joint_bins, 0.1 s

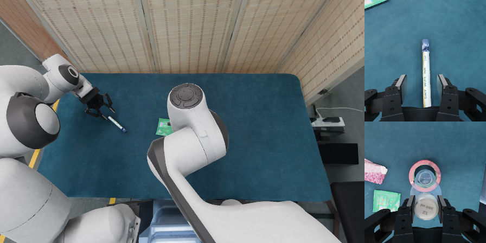R joints 16 -35 18 -157 12 122 70, 289 -58 256, 0 0 -100, -100 3 0, 29. L joints 19 32 -2 -107 -17 107 114, 498 333 76, -39 -43 -82, -74 67 0, 40. Camera 104 -49 903, 37 0 -93, -4 -100 -2

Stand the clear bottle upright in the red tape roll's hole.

128 129 128 128 128 130 128 0 128 128 128 128 128 128 128 121
